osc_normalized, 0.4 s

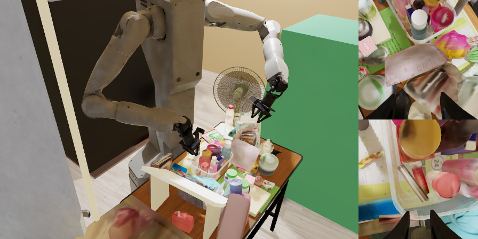R 330 -82 137, 11 30 -95, 95 23 19, 22. L 410 256 283, -10 -49 -86, -98 20 0, 49. Base. Camera 1284 -785 1165, -70 44 -57, 54 84 0

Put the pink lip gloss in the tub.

[-0.111, -0.081, 0.017, 0.230, -0.065, -0.335, 0.51, 0.000, 0.000, 0.000, 0.000, 0.000, 0.000, -0.08, 0.000, 0.000, 0.000]
